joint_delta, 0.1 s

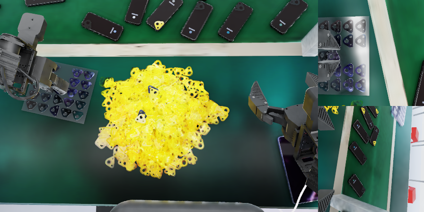R joints 31 -27 -17 -160 -57 64 -28, 372 -225 139, 80 14 -58, 18 -98 0, 108. L joints 73 114 54 -103 136 54 41, 377 309 25, 0 0 -100, -21 -98 0, 21. Camera 153 3 870, 20 5 -98, 1 -100 -4

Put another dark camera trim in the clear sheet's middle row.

L501500500501497500497494
